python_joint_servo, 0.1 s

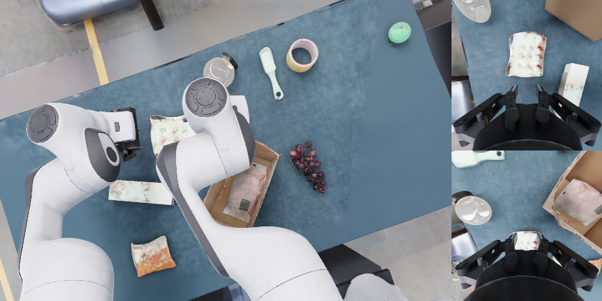R joints -118 -42 137 -95 36 123 58, 609 52 129, 0 4 -100, -99 13 1, 47. L joints 10 32 -8 -102 -10 131 64, 648 256 103, -3 -21 -98, -99 15 0, 42. Camera 483 48 952, 7 -3 -100, -30 -95 0
right.servo_j([-2.065, -0.734, 2.386, -1.661, 0.623, 2.155, 1.013])
right.gripper.move(0.047)
left.servo_j([0.182, 0.567, -0.133, -1.779, -0.176, 2.287, 1.124])
left.gripper.move(0.042)

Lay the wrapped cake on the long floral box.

right.servo_j([-2.087, -0.784, 2.402, -1.646, 0.646, 2.184, 1.020])
left.servo_j([0.183, 0.567, -0.133, -1.779, -0.177, 2.287, 1.124])
